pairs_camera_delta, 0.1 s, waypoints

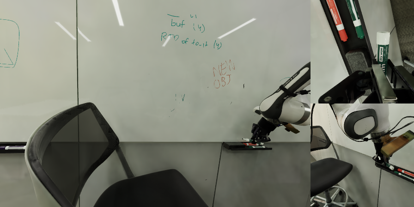R 588 224 738, -13 84 53, -18 51 -84, 18. Camera 369, 7 -99 -13

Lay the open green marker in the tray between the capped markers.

position x=+53 y=-1 z=+54 rotation rx=+5.0 ry=-4.1 rz=-2.4 grip=-17
